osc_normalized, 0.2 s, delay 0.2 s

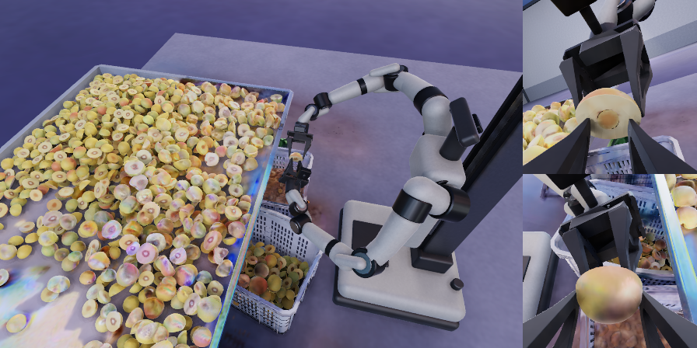R 445 -128 504, 0 82 -58, 100 -1 -1, 51. L 445 -105 493, 9 -96 27, -91 -19 -36, 32. Camera 381 799 1399, 15 -66 -74, -97 -22 1

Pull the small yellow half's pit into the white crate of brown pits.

[-0.002, -0.004, 0.003, 0.008, 0.002, 0.001, -0.07, 0.006, -0.002, 0.000, 0.008, -0.011, -0.029, 0.37]
